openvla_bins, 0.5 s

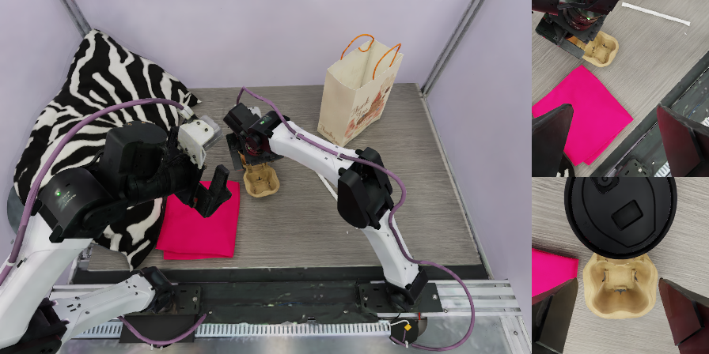R -28 -48 894, -11 3 99, 96 -27 11, 86. L -105 3 592, 60 -22 77, 71 60 -38, 87. Camera 856, -3 -50 -87

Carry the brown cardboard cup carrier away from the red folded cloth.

125 136 153 128 128 129 255 128 128 128 128 128 128 255
